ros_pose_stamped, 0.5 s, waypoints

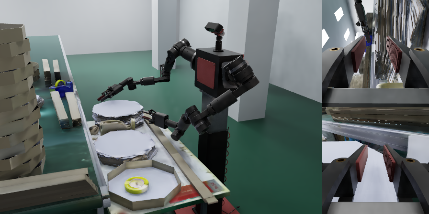R 623 -569 173, 80 55 -25, 56 -83 -4, 27. L 363 -257 129, 46 -89 -1, 0 1 -100, 36. Camera 929 1682 921, -32 -88 -34, -94 34 0
right_pose: {position: {x: 0.6229, y: -0.5687, z: 0.1732}, orientation: {x: -0.758, y: -0.220, z: -0.582, w: 0.195}}
right_gripper: {position: 0.0270}
left_pose: {position: {x: 0.3629, y: -0.2573, z: 0.1285}, orientation: {x: -0.167, y: 0.690, z: -0.684, w: 0.166}}
left_gripper: {position: 0.0356}

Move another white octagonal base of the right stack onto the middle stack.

right_pose: {position: {x: 0.6320, y: -0.6023, z: 0.1521}, orientation: {x: -0.762, y: -0.217, z: -0.578, w: 0.197}}
right_gripper: {position: 0.0278}
left_pose: {position: {x: 0.3633, y: -0.2578, z: 0.1279}, orientation: {x: -0.167, y: 0.690, z: -0.684, w: 0.166}}
left_gripper: {position: 0.0364}
